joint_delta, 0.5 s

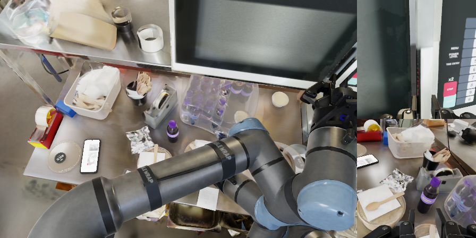R joints -24 -76 -157 18 77 -7, 344 -22 250, 54 63 -56, 83 -51 22, 30. L joints -146 -110 -81 -3 130 -9, 451 -298 593, 95 -27 -18, -27 -96 0, 21. Camera 77 -6 1040, 45 8 -89, 17 -99 0

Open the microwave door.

R500500500500500500499 L501499498508501507525
